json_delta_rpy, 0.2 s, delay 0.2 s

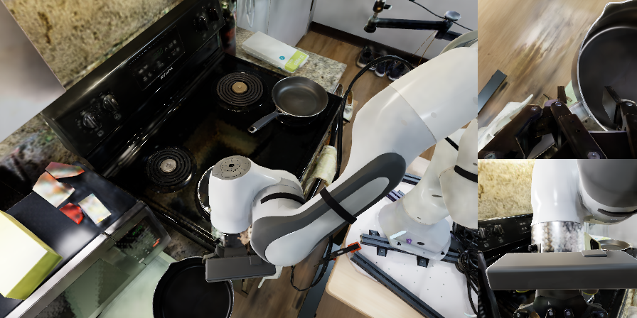R 384 464 144, -19 34 -92, 80 59 5, 43. Camera 312 557 882, 27 -46 -85, -86 -51 0

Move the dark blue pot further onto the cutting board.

{"arm": {"position": {"x": -4.5, "y": 7.9, "z": -20.9}, "grip": 0.40}}
